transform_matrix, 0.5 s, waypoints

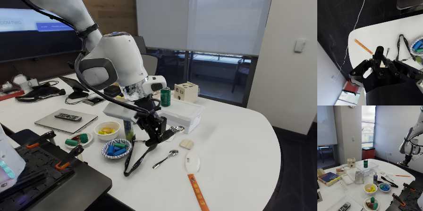R 334 -380 258, 17 -23 -96, 17 97 -20, 31. Camera -72 -651 614, 76 48 -43, 53 -85 -2
matrix: -0.971 0.171 0.166 0.334 0.131 0.965 -0.226 -0.380 -0.199 -0.198 -0.960 0.258; gripper: 0.031

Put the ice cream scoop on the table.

matrix: -0.960 -0.091 0.265 0.286 -0.142 0.973 -0.179 -0.459 -0.242 -0.210 -0.947 0.105; gripper: 0.000
